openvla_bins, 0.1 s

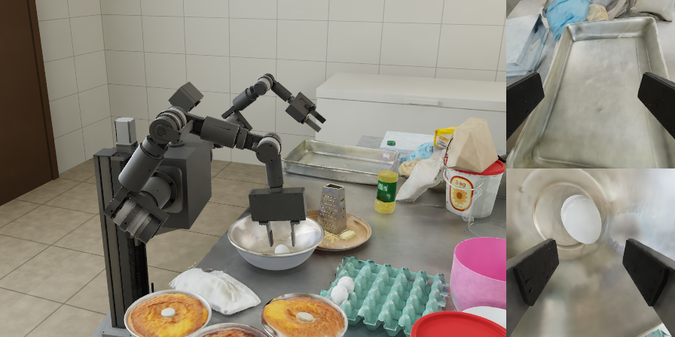R 86 213 1545, 12 94 31, 97 -5 -25, 58. L 294 -195 2320, 77 64 6, -32 46 -82, 86. Base. Head 0 44. Camera 806, 0 -94 -34

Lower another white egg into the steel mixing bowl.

128 123 126 128 128 128 174 128 128 128 128 128 128 255 128 128 128 128 128
